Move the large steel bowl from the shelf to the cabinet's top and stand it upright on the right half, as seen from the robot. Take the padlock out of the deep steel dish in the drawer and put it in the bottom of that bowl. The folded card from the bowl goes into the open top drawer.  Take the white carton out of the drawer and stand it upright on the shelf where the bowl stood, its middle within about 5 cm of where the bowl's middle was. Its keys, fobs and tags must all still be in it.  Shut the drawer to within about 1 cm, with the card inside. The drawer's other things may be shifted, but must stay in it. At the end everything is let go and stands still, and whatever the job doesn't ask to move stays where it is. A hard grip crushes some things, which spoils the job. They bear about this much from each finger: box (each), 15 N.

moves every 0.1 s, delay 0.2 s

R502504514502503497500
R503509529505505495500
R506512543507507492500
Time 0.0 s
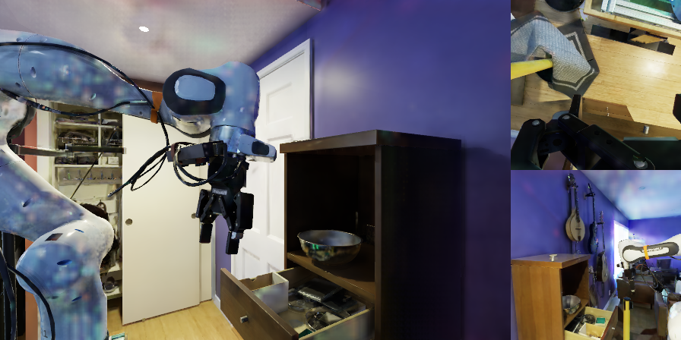C500 R483540362488598486436503576086e371472362

R506514551508508491500
R506513552509509490500
R504509539507507492500
R507508538508506491500
R511507540508506490500
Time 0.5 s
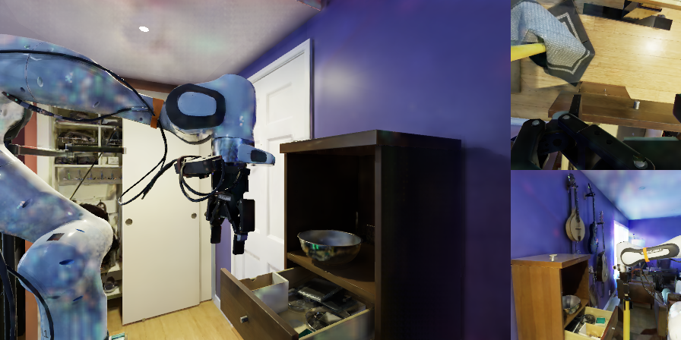C500 R486545376495600494441502581086e371473362

R514507546510506489500
R510505537508505491500
R514504537508504491500
R519502537508503490500
R524502542509503489500
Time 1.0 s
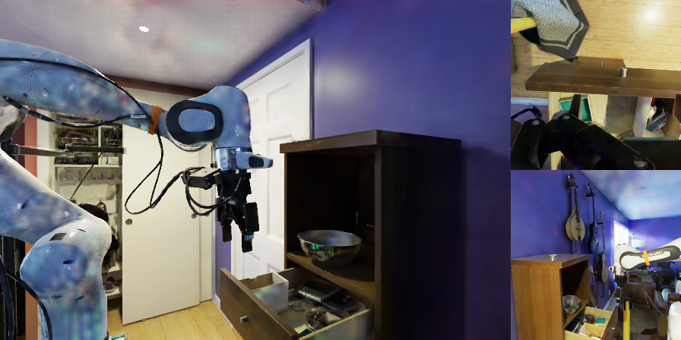C500 R491548389506600502446501584086e370473361

R518502534507503492500
R522501533507502492500
R527500532507501492500
R534499535508500490500
R527500529507500493500
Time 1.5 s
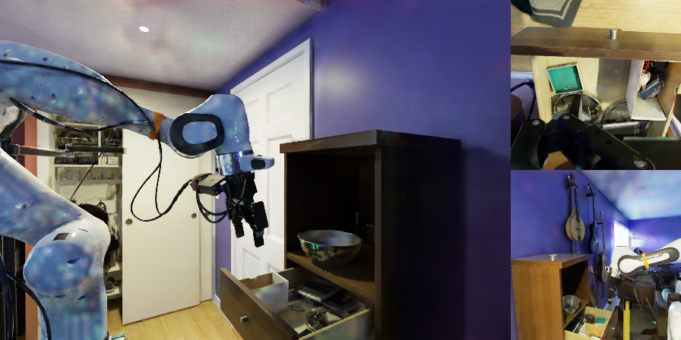C500 R499548401518598510447501585086e372472360

R528500529507500493500
R531499530507499493500
R536498534508498492500
R529498527506498494500
R532499527506497495500
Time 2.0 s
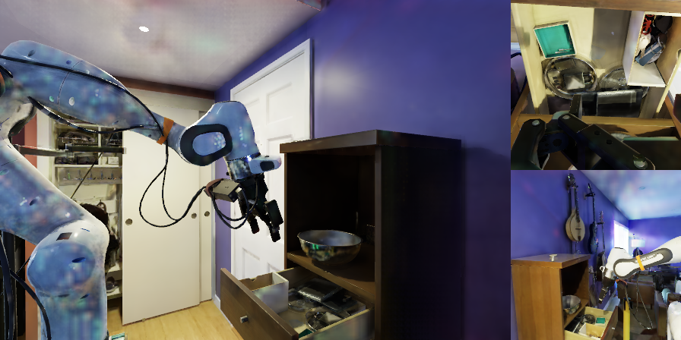C500 R509548411529594518446501584086e379469361

R537497527506496495500
R542497531507495495500
R536498524505495496500
R538499525504494497500
R540500526504494497500
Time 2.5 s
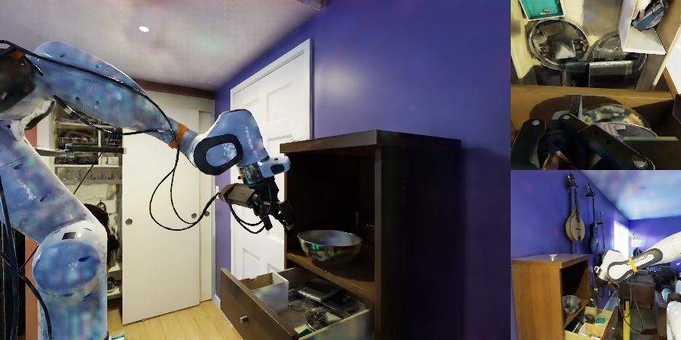C500 R520548421536590525444499583086e388466363

R544499530505493496500
R538500524504494497500
R539501524503493498500
R540502524503492498500
R540501524503492498500
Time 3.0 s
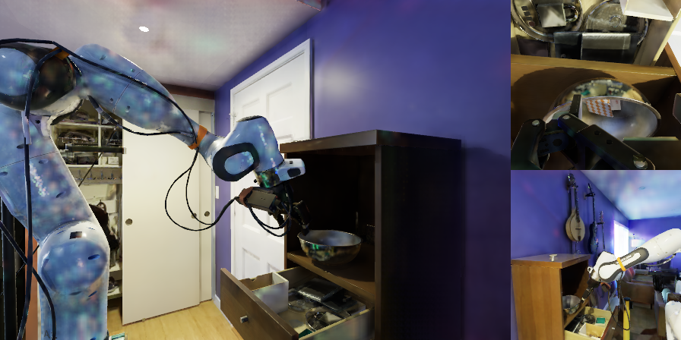C500 R531548430537587532439497579086e401463368

R538501523503492498500
R530500517501494498500
R527500514501495499500
R523499512501495499500
R521498511501495499500
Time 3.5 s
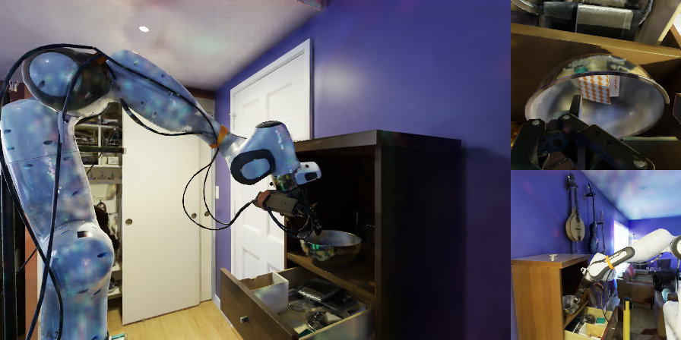C500 R540550438535586537433495574086e412462374

R519498509501496499500
R516499509501496499500
R515499508501496500500
R514499508501496500500
R514499508501496500500
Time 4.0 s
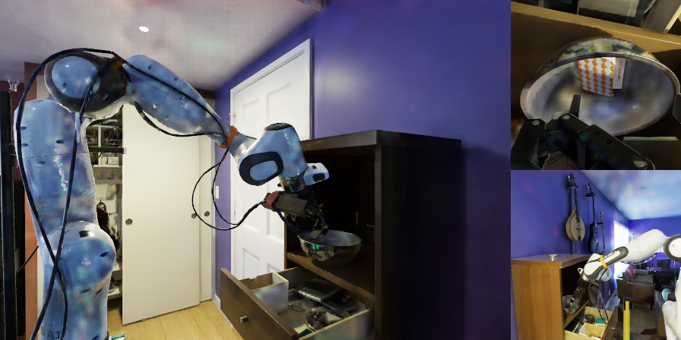C500 R546550441535585539431495572086e417462378

R511498507501496500500
R508498505501497501500
R506498503501497501500
R504497502
R504497502
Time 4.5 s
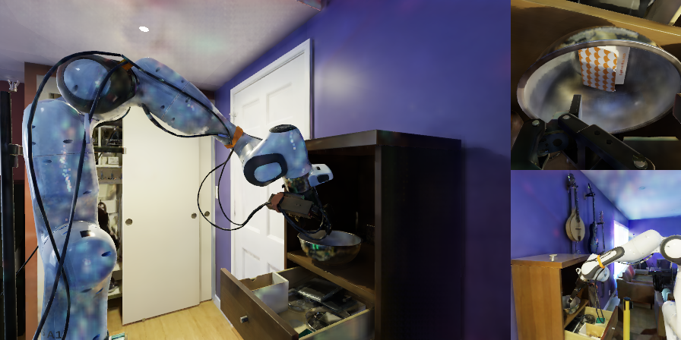C500 R548551443535585540430495571086e419463380

R503497502
R503497502
R503499501
hold
hold
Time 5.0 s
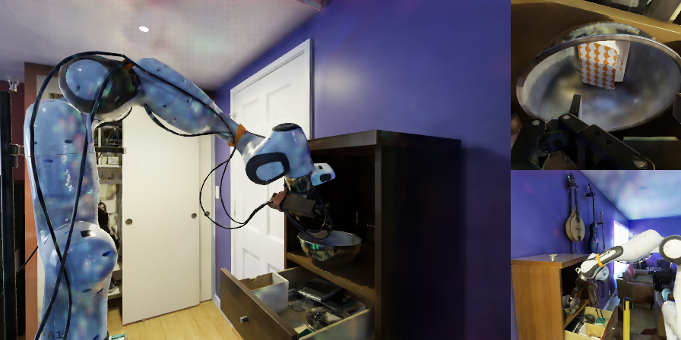C500 R549550443534585541428494570086e420463380

hold
hold
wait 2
R506511504499500501500
R514523508498500502500
R521535512497500503500
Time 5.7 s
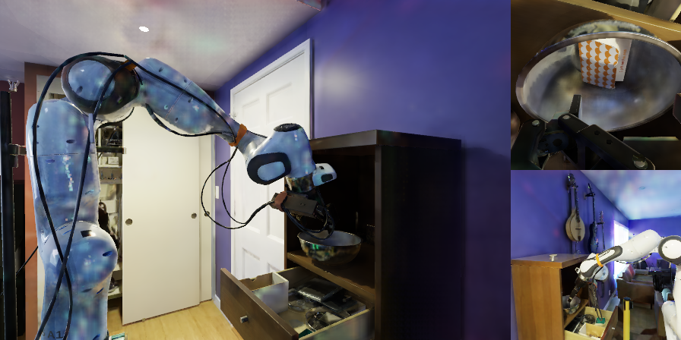C500 R550550443533585541428494569086e422463382

R525540514496500503500
R526539513496500502500
R523534510496500501500
R518528507497500501500
R514522505
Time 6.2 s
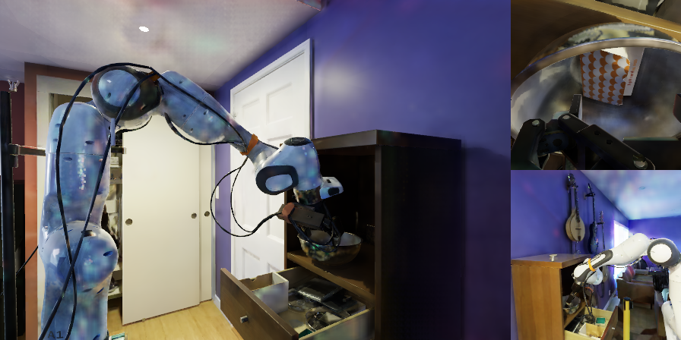C500 R555563447529587539428493569086e430466390

R511516504
R509513503
R507511502
R506510501
R506510501
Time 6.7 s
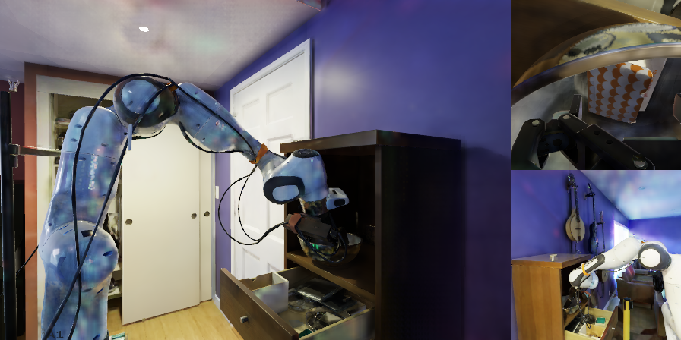C500 R558569449528588538428493569086e435468396

R506510501
R507510501
R506507500
R506505500
R505502499
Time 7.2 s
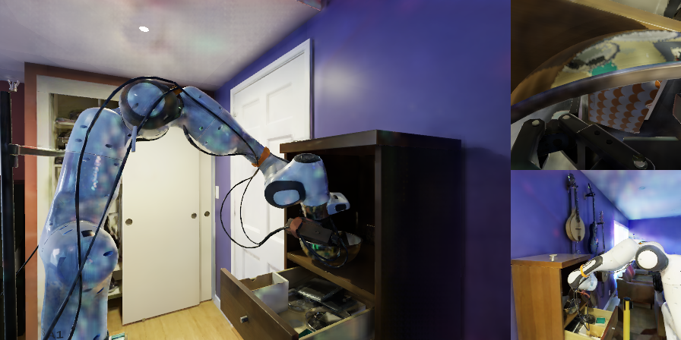C500 R559573449527588538428493569086e437469397

R505501499
R504501499500501498460
R504501499500501498460
R503501499499501499460
R502502499499501499460
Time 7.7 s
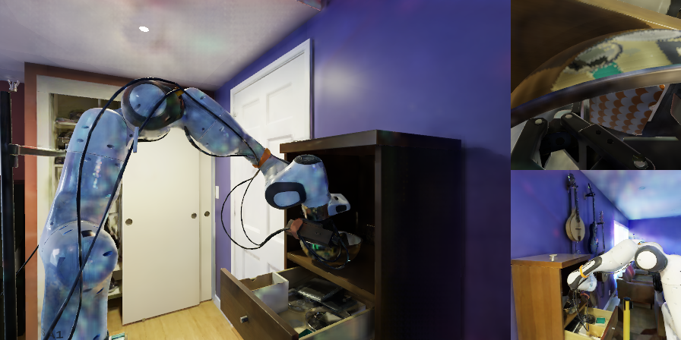C500 R559573450528588538428494569079e437470398

R499503499499501500460
R498504500499500500460
R498504499499500501460
R497504499499500501460
R497504499
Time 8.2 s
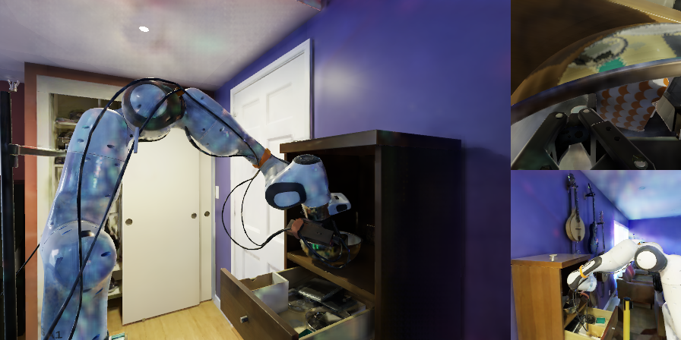C500 R561573450530588538428495569060e437470398

R497504499
R497504499
R497504499
R497504499
R497504499
R497503499
R497504499
R497504499
R497504499
R497504499
R497504499
R493489496500500500490
R489474494
R483451491502501498490
R476429488505501497490
R464419479506503497490
R464436480506503499490
R456442473506504500490
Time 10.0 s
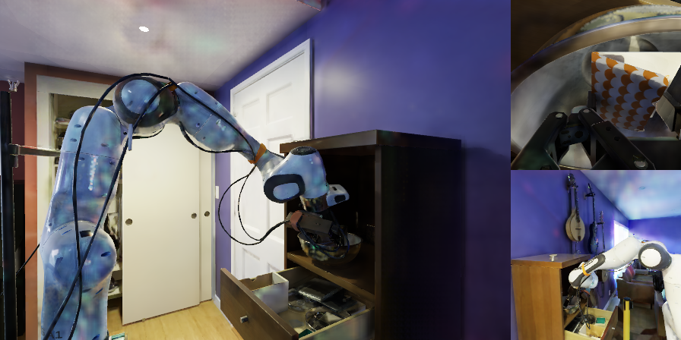C500 R560564448533587537428498570060e433468394

R453462468504506502490
R451475463501508503490
R449484461500509504490
R456489469501507504490
R457494470501507505490
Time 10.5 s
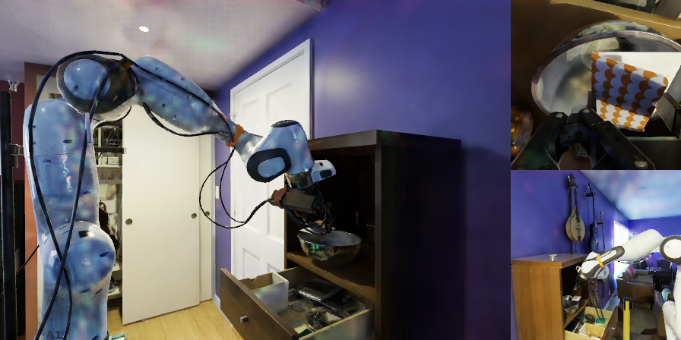C500 R549548439536586536433497574060e418463379

R457499468501507505490
R456503464500508506490
R462501471500506505490
R464507472501505506490
R466514473501504507490
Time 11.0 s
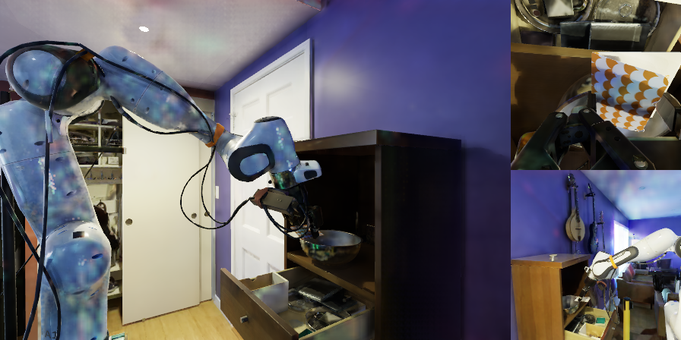C500 R537550428535588532439495579060e407462371

R467522471501504509490
R473518476501503507490
R476521477502502508490
R477524478503501508490
R476529476503500509490
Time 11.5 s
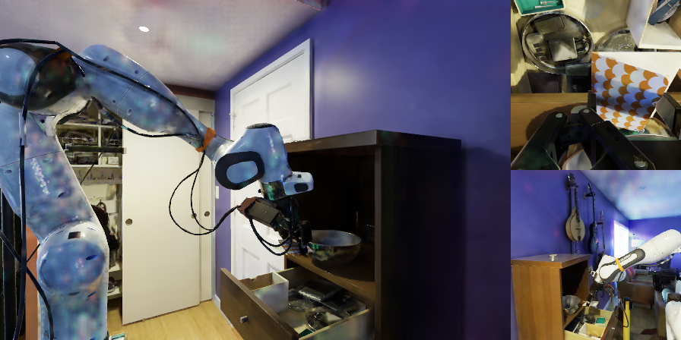C500 R528558420528591530444491582060e402463368

R480523481503499507490
R481525484504498508490
R482528486504498508490
R482533485505498509490
R486527489505498507490
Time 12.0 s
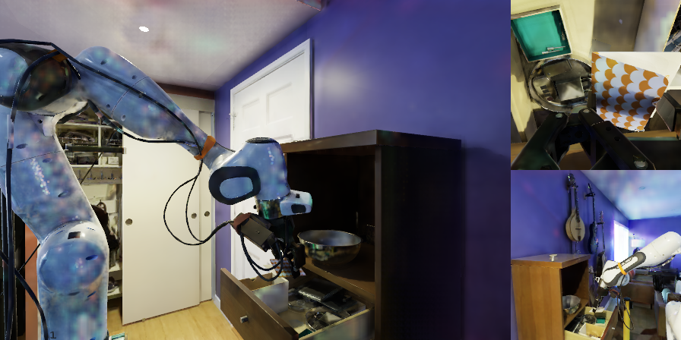C500 R522570412520594529446486583060e403463366

R489530495505499506490
R492533500504499504490
R494537502504499503490
R497532502503499501490
R499529502
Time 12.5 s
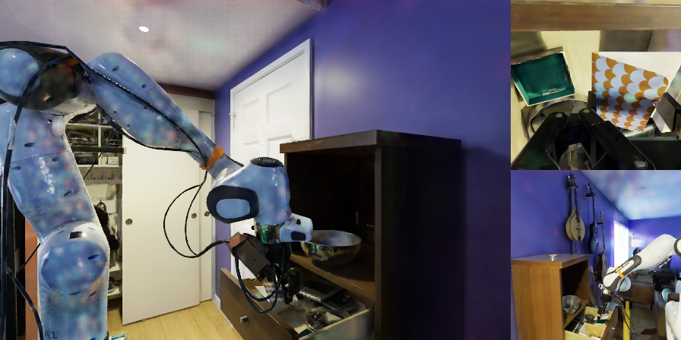C500 R516584407511594531447479582060e409463368

R502524503503500499490
R502521503503500499490
R503517503503500499490
R503511502503500498490
R503508502503500498490
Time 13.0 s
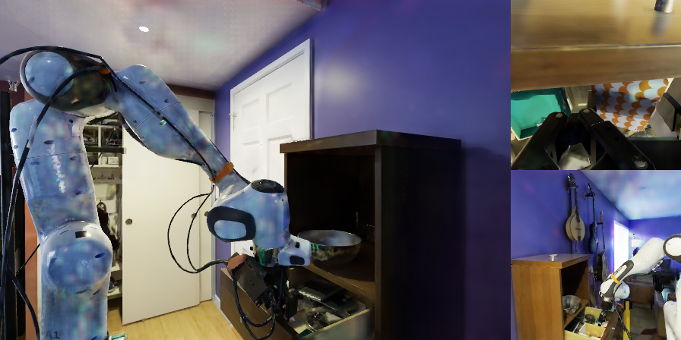C500 R515595408510595531447478582060e416463373

R504506502503500498490
R503505502503500498490
R504505501503500498490
R504505501503500498490
R504504501502500498490
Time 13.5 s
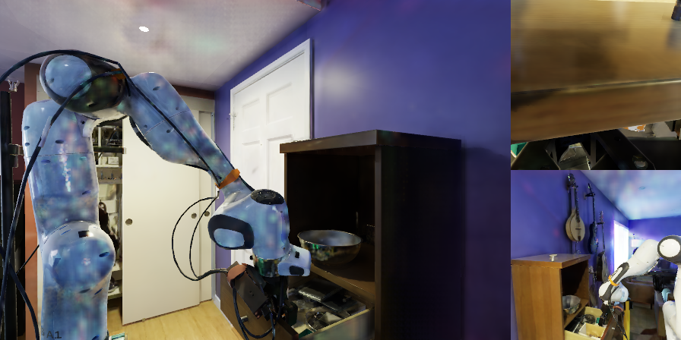C500 R515600408509595531447478582060e421463376

R504501501
R505498502502500498490
R505496502503500498514
R505495502503500498508
R505495502503500498508
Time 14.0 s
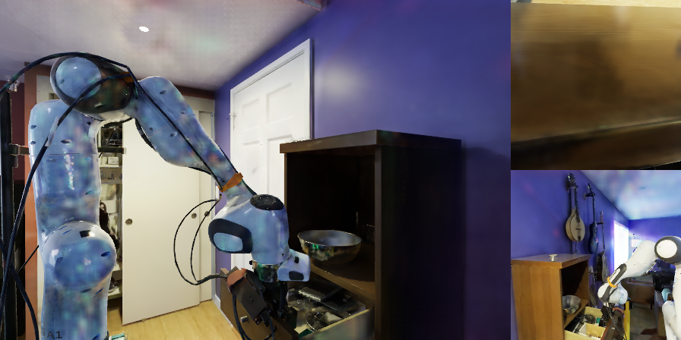C500 R514602408509595531447479582060e423463378

R505495502503500498500
R505495502
R504495502
R503496502
R501497502
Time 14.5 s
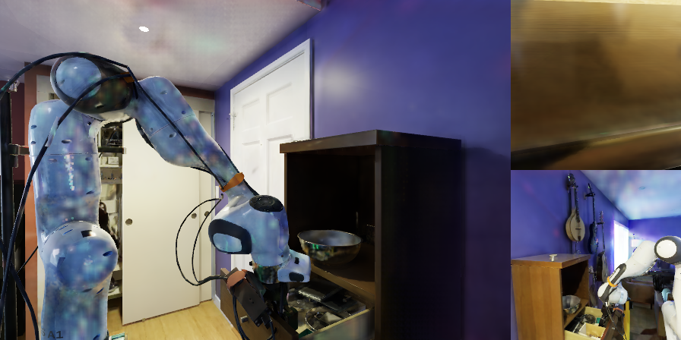C500 R515602408511594532446478581068e423463378

R500498501
R499498501
hold
hold
hold
hold
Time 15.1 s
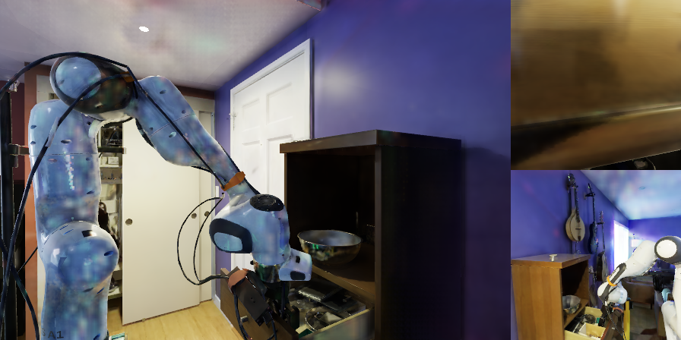C500 R516601408511594533446478581068e423463378

hold
R498501499
R498501499
R498501499
R498501499
R498501499
R498501499
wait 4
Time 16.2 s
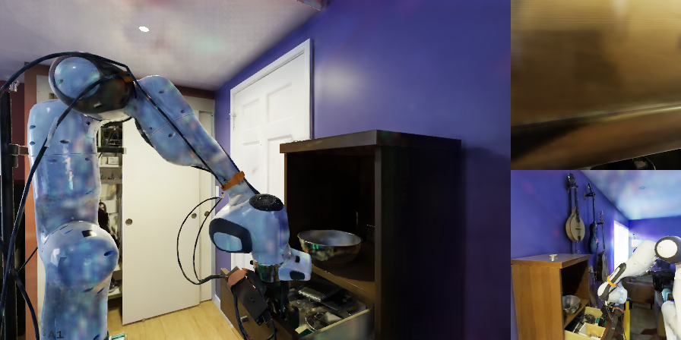C500 R516601408511594533446478581068e422463377

hold
R501489501
R503478501
R514467503497500500500
R524460505496499499500
R538467508493499498500
R546478508491498498500
R546491507489498499500
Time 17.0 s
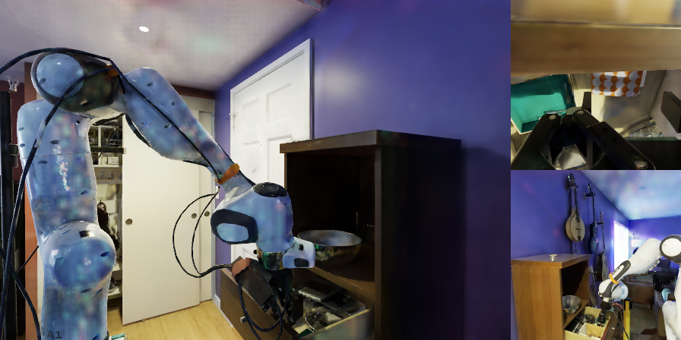C500 R519593408512594532444480580068e419463374

R547502505487498500500
R545508504487498501500
R542510504488498501500
R538510505489499501500
R530509505491499501500
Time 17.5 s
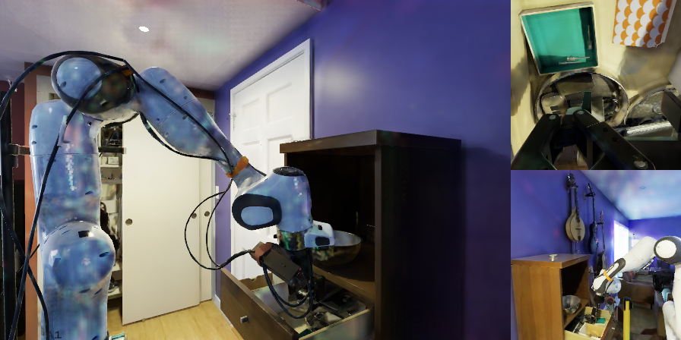C500 R533587409515596525440489579068e424463379

R525507505492500501500
R522506505493500501500
R520505505494500501500
R518505506494500501500
R517505506494500501500
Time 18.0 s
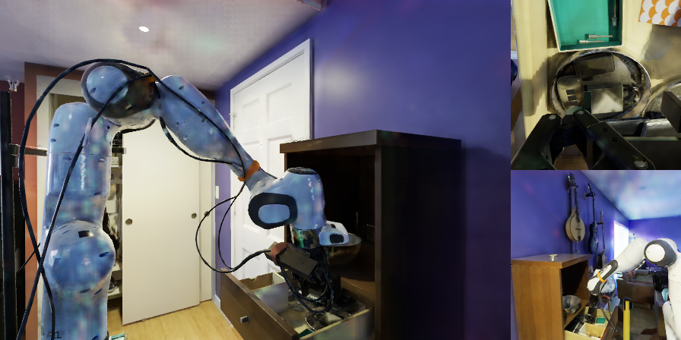C500 R541588409515597518439495579068e430465386

R517506507494500500500
R517506507494500500500
R514506507495500501500
R511506507496501501500
R509505506496501501500
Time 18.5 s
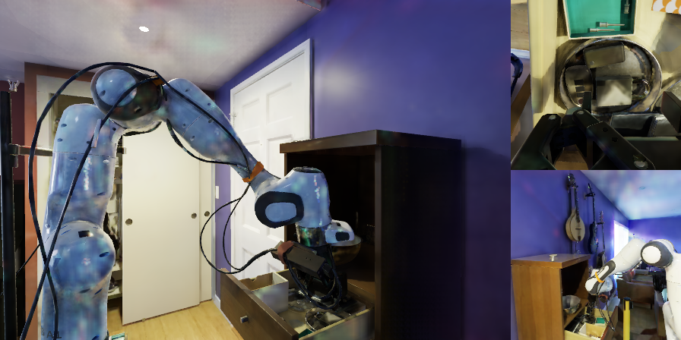C500 R545588409516598515438498578068e433466388

R507505506497501501500
R506505506497501501500
R506505506497501501500
R505505506
R504504504
